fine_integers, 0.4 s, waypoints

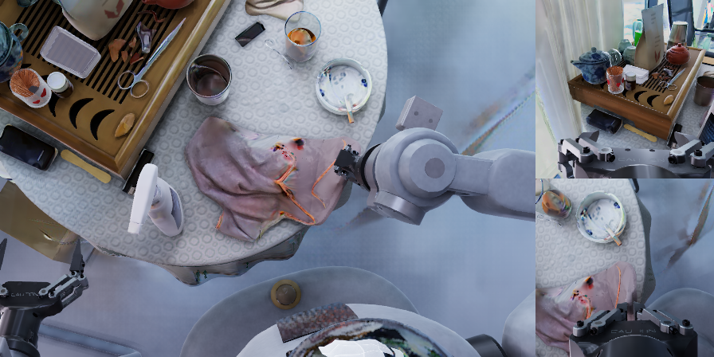R 286 -130 85, 18 12 -98, -67 -71 -21, 9. L 307 314 161, 80 -25 -55, -29 -96 0, 101. Camera 134 39 1204, 16 -5 -99, -28 -96 0
28558,-13014,8543,-27491,10925,-1886,898,30695,31391,16131,26191,-3935,14109,10100

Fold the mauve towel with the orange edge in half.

30988,-8342,13899,-28586,7346,-3745,0,30695,31391,16131,26191,-3935,14109,10100
